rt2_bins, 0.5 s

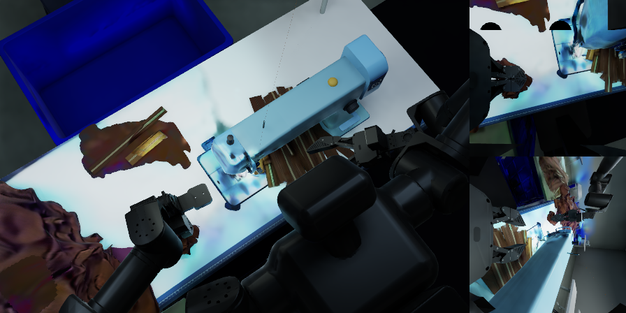R 229 -166 112, 43 75 -50, 87 -50 0, 54. L 285 192 38, -3 -16 -99, -98 21 -1, 0. Camera -49 268 1531, 27 -18 -95, -56 -83 0

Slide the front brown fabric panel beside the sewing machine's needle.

0 128 128 128 128 128 128 126 127 110 127 128 128 128 255
